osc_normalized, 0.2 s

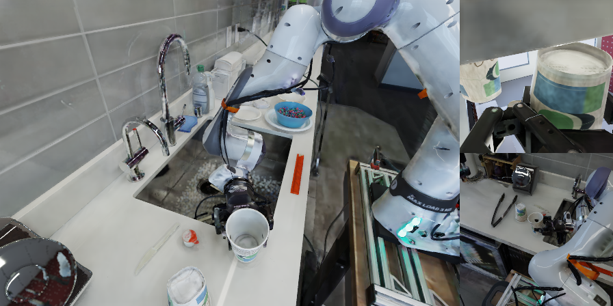R 361 287 246, -44 89 7, -89 -45 9, 71. Camera 321 553 692, 27 -75 -61, -92 -38 6

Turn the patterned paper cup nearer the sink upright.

[-0.005, 0.001, -0.043, 0.048, -0.003, 0.023, -0.60]
